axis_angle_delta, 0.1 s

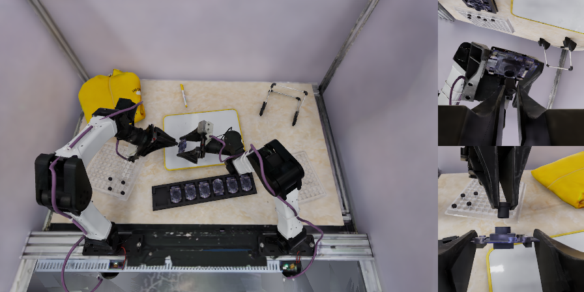R 325 75 147, 8 99 11, 100 -8 -1, 64. L 325 110 172, -5 -74 -67, 96 15 -24, 13. Camera -82 -48 931, 46 -2 -89, 0 -100 2

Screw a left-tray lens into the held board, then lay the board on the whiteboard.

right position: 0.0 0.0 0.0; rotation: -0.17 0.02 0.99 0.1; gripper: 2.3
left position: -0.1 -0.5 -0.7; rotation: 0.82 -0.57 0.09 0.2; gripper: 0.0
